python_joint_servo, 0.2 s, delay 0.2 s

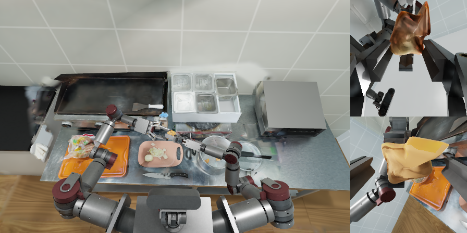R joints 132 -96 -88 -110 45 81 35, 379 38 470, 43 89 -18, 43 -38 -82, 80. L joints 21 85 -77 -32 -120 95 -67, 376 47 482, -43 -89 18, 80 -27 54, 39. Camera -109 -4 1399, 55 1 -83, 3 -100 1
right.servo_j([2.311, -1.669, -1.535, -1.925, 0.789, 1.420, 0.611])
right.gripper.move(0.080)
left.servo_j([0.365, 1.491, -1.344, -0.563, -2.086, 1.650, -1.165])
left.gripper.move(0.039)

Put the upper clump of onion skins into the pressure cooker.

right.servo_j([2.303, -1.669, -1.533, -1.926, 0.790, 1.408, 0.603])
right.gripper.move(0.010)
left.servo_j([0.365, 1.491, -1.348, -0.564, -2.086, 1.652, -1.170])
left.gripper.move(0.029)
